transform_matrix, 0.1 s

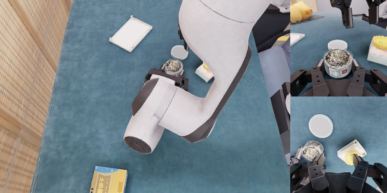R 350 90 86, -6 35 -94, -99 -14 1, 62. L 423 146 17, -27 -89 -37, -96 29 0, 53. Camera 484 579 665, 3 -46 -89, -100 -7 0
right matrix: 0.131 -0.990 -0.057 0.350 -0.927 -0.143 0.347 0.090 -0.351 0.008 -0.936 0.086; gripper: 0.062
left matrix: -0.104 -0.957 -0.271 0.423 -0.357 0.290 -0.888 0.146 0.928 0.004 -0.371 0.017; gripper: 0.053

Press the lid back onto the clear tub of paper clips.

right matrix: 0.136 -0.990 -0.042 0.374 -0.958 -0.142 0.250 0.072 -0.254 0.006 -0.967 0.080; gripper: 0.075
left matrix: -0.106 -0.957 -0.271 0.423 -0.357 0.290 -0.888 0.146 0.928 0.003 -0.372 0.017; gripper: 0.013
